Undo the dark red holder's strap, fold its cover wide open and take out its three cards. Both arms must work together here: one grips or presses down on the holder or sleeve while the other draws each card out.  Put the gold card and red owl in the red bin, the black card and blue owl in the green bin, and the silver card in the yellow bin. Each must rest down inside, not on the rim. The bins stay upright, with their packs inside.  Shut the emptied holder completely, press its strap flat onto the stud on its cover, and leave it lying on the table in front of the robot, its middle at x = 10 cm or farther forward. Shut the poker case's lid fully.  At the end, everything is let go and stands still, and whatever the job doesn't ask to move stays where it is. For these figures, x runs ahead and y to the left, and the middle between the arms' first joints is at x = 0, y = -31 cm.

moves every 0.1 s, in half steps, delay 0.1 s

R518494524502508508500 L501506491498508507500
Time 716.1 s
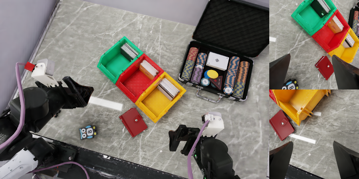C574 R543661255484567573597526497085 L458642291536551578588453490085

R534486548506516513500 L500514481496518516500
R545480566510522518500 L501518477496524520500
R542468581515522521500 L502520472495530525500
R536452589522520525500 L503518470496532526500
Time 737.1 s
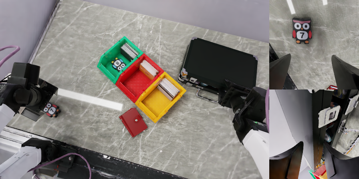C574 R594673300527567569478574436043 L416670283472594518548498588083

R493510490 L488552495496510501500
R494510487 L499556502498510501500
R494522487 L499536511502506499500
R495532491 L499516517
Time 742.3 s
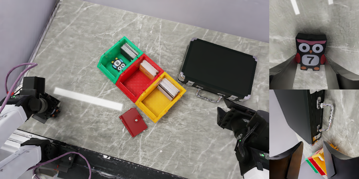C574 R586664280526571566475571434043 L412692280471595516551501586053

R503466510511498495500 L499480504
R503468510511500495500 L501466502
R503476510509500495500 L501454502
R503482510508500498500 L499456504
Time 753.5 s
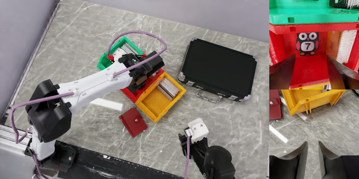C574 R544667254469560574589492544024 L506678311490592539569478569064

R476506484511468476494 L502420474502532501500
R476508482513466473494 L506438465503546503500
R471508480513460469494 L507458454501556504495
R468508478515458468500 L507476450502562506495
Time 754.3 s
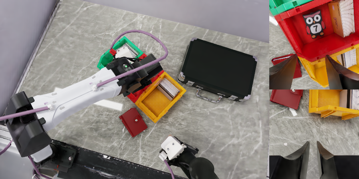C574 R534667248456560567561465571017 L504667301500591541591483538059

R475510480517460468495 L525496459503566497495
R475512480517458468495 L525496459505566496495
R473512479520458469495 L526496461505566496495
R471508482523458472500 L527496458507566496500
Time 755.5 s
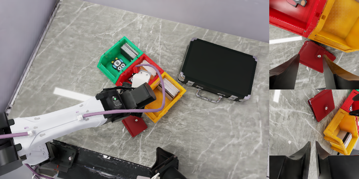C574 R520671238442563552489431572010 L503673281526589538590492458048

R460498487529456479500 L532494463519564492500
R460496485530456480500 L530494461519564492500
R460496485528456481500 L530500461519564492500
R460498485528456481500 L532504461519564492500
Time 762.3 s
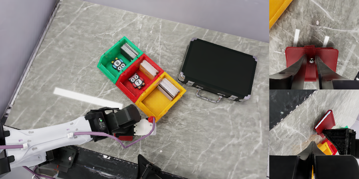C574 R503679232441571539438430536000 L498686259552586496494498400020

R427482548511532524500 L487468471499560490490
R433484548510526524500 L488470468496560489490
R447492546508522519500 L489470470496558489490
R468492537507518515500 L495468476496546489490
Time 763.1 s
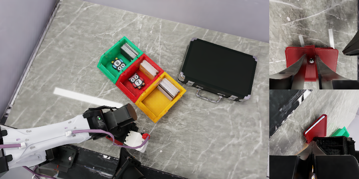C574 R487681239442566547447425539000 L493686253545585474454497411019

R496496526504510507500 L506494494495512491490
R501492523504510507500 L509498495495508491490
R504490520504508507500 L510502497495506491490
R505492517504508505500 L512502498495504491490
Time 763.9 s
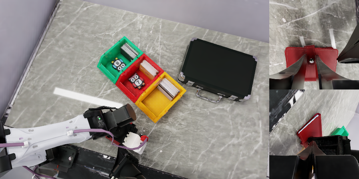C574 R485681242441564549450423540000 L493688252545585472450497413019

R506500505 L512496498498504492490
R504504501 L512496498498504492490
R504504501 L512496498498504492490
R504504499 L512496498496504493490
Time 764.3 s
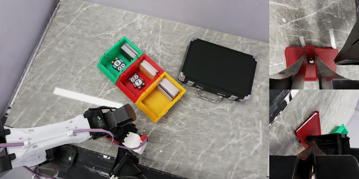C574 R486680243441563551451422540000 L493688252545585471450497413019

R503504497 L512496498498504492490
R503504497 L512496498498504492490
R504504499 L512496498498504492490
R504504499 L512496498496504493490
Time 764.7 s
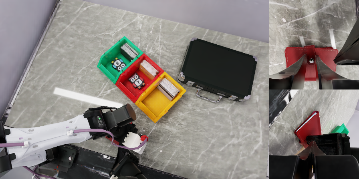C574 R486680243441563551452422541000 L493688252545585471450497413019

R504504499 L512496498496504493490
R501504498 L512496498498504492490
R501504498 L512496498498504492490
R502504499 L512496498498504492490
R502504499 L512496498498504492490
R502504499 L512496498496504493490
R502504499 L512496498498504492490
R502504499 L512496498498504492490
R502504499 L512496498498504492490
R502502499 L512496498496504493490
L512496498498504492490
L512496498498504492490
R497514503 L512496498496504493490
R490526507 L512496498496504493490
R485536513 L512496498498504492490
R478534515501496502500 L512496498498504492490
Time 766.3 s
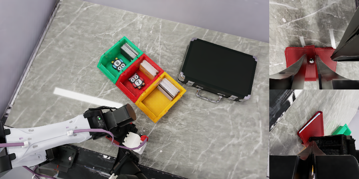C574 R486684243444565551450424542000 L493688252545585471450497413019

R476522511504494507500 L512496498498504492490
R473516508505494509500 L512496498496504493490
R476512503505494511500 L512496498496504493490
R485520498502494508500 L512496498496504493490
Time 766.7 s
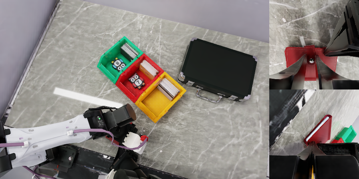C574 R485690246444565552451424542000 L492688252545585472450498413019

R496532493499492502500 L512496498496502493490
R505542488498492499500 L512496498496502493490
R508542485494494495500 L510492497504502505490
R512540484493494492500 L508488498512502517490
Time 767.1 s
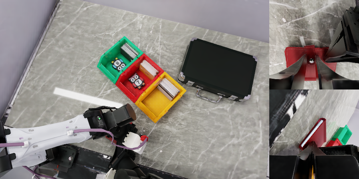C574 R483690247440558555456419538000 L492688252545585471450498414019

R515540481490494486500 L506484500518502530490
R517542480490492486500 L504480501522502539490
R517542480489492485500 L504476501523500541490
R516542478489492485500 L504474501525498540490
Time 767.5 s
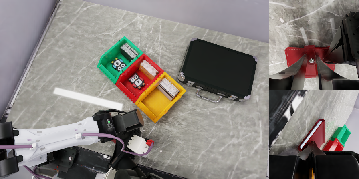C574 R482690248439556556458417537000 L493688252531592478448498415019

R516540478489492485500 L504474501525496540490
R516540478487494485500 L504474501525496540490
R516540478487494485500 L503474503516496526490
R516540478487492485500 L501474504509496514490
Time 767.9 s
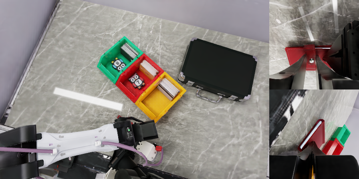C574 R482690248439556556458417537000 L494688252510599491448497415019

R516540478487492485500 L501476504503496503490
R516540478489494485500 L501476504
R516540478489494485500 L503476503500496500514
R517540480489494485500 L503476503500496500513
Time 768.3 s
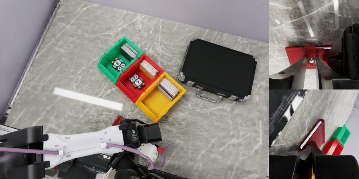C574 R482690248439556556458417537000 L494688252507599492448497415020

R517540480489494485500 L503476503500496500511
R519540480489494485500 L504484501
R519540480487494485500 L502490499
R519540480487494485500 L502494499
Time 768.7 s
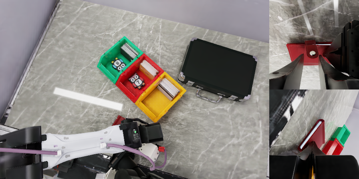C574 R482690248439556556458417537000 L494685252506600493449497414031

R518540478487494485500 L491494505493500485500
R518540478489494485500 L483492512487500471500
R519540480487494485500 L472492517479500458500
R519540480487494485500 L470494520475500451500
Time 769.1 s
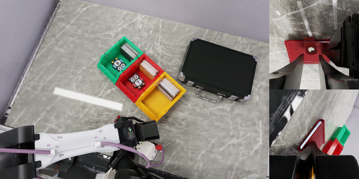C574 R482690248439556556458417537000 L490685253510599491452497413031

R516540478487494485500 L485498513473506448494
R518540478489494485500 L492504507473510446494
R519540480487494485500 L504508499473512446476
R519540480489494485500 L511508495474512443480
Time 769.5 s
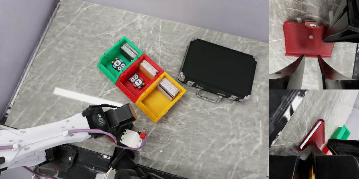C574 R482690248439556556458417537000 L483684257530593481456496410022

R517540480487494485500 L536500481477514446481
R517540480487494485500 L556490470481514451500
R518540478489494485500 L574484463484514455500
R518540478489494485500 L577484459485512459500
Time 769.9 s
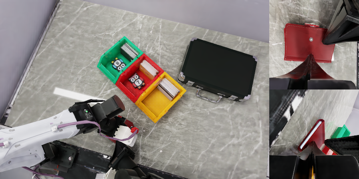C574 R482690248439556556458417537000 L485684257547584472455496411000

R519540480487494485500 L573494452485510465500
R519540480487494485500 L568502450482508470500
R518540478487494485500 L559514455484504476500
R516540478487494485500 L552522459486504481500
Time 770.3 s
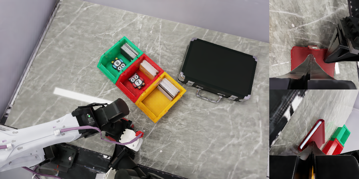C574 R482690248439556556458417537000 L495682252558575468452499412000

R516540478487494485500 L546524465489504485500
R519540480489494485500 L544522468490504486500
R519540480489494485500 L532518474492504488500
R519540480487494485500 L521512479493504490500
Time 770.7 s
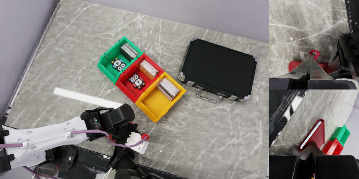C574 R482689248439556556458417537000 L501685249561571465452498412000

R519540480487494485500 L496484493495504491500
R519540480487494485500 L474462504496504493500
R519540480487494485500 L468458504494506495500
R519512480487494485500 L460462512489492499500
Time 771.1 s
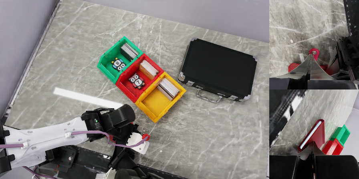C574 R482689248439556556458417537000 L501683249562570465453498412000

R519482480487494485500 L457480515484480503500
R517454480489494485500 L451490519478470509500
R512428486493496490500 L446496521474462510500
R501432496 L441502518471458513500
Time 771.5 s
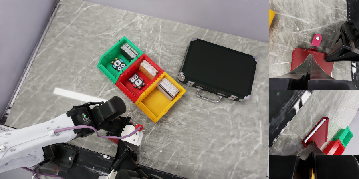C574 R485688245442564551450423540000 L495678254565570470464494407000

R487442504 L438506517469456516500
R480460508502502508500 L438506517469456516500
R478464509502502508500 L439506519471454515500
R473458513506502513500 L436508517472454517500
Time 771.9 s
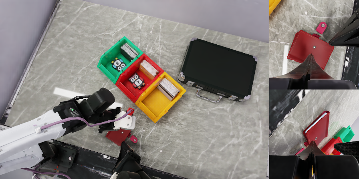C574 R488686244445568548446427542000 L487676259567571478488481403000

R469454514507502515500 L436510517472454517500
R489452533503494510521 L437510519472454517500
R515458548496488499521 L438512521472452517500
R542466560490480488540 L438510521473452515500
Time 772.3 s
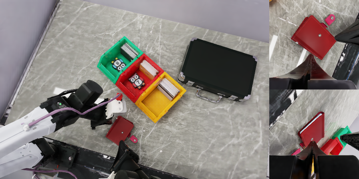C574 R487683246443567548448426542010 L479675264566574485514469406000

R549478558487472479523 L439510521474452512500
R546500540484464476532 L442508522474452512500
R542516527484462474518 L441508520474452512500
R525536505487466479513 L441510520474452512500
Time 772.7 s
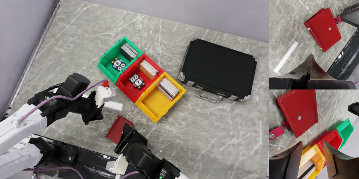C574 R495677259446572543443431544052 L471674270564577494539461417000

R508548491491472486500 L442506522476452510500
R495544483495478491500 L463504516483466507500
R493546485496484493500 L467502514485470505500
R494538487499488496500 L473498515487474504500
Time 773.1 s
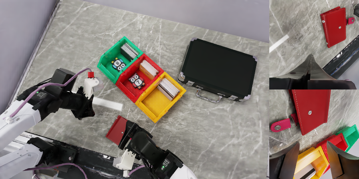C574 R498682260447578534435437542058 L463675273560580500559455433000

R495538491499492498500 L471496521489472504500
R497534490499492498500 L481496519492480502500
R501528489499492498500 L486496517494484502500
R502522487499492498500 L488498514494486502500
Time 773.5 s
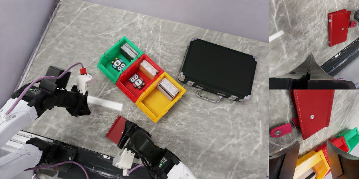C574 R497684261447578534434437542058 L459674275558582502569453444000

R504522484499492498500 L486498517494484502500
R505524484499492498500 L484500517494484502500
R505524484499492496500 L486502517494484502500
R506522486499494496500 L486502517494484502500
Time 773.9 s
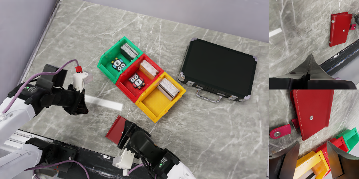C574 R497685260446577534434437540058 L456673277556583504573453451000

R501512491 L490502516496488501500
R499504498 L495502512498492501500
L499504509
L500504508
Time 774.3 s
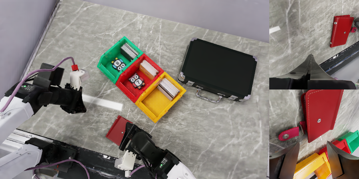C574 R497687259447578532433438539058 L455673278555583506577453457000

L500504508
L500504508
L502504508
L502502508
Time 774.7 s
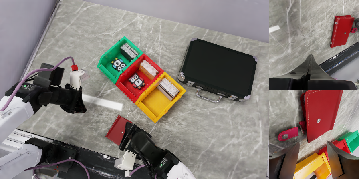C574 R497687259446578532433437539058 L454674278554584506577453458000

L504500507
L504498507
L504498505
hold
